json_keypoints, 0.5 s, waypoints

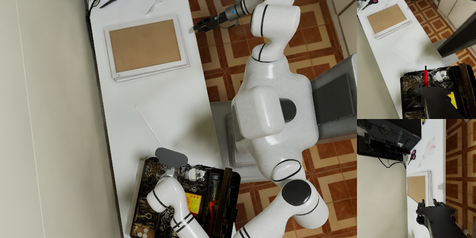R 125 -454 90, 85 8 -53, -52 -5 -85, 36. L 304 132 192, -6 -15 -99, -91 41 -1, 26. Camera 277 112 1301, -2 -15 -99, -99 12 0
{"right": {"points": [23.7, -463.8, 153.8, 140.0, -453.0, 114.4, 110.4, -456.0, 66.5]}, "left": {"points": [310.8, 150.2, 310.8, 282.7, 141.5, 192.3, 324.4, 122.7, 192.6]}}

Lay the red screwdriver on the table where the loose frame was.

{"right": {"points": [23.7, -464.0, 153.8, 140.2, -452.9, 114.8, 110.2, -456.0, 66.2]}, "left": {"points": [307.1, 141.8, 300.8, 278.0, 133.9, 182.3, 320.0, 115.1, 182.3]}}
